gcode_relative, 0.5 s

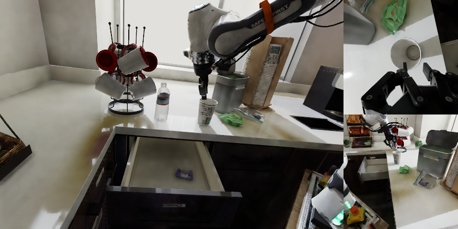R 555 38 163, 1 -43 -90, -49 78 -38, 40. Camera 172 682 369, 60 -69 -41, -71 -69 12

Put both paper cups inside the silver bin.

G91 G1 X-1.3 Y-3.4 Z-1.0 A4.6 B-4.2 C-6.3 S29.9
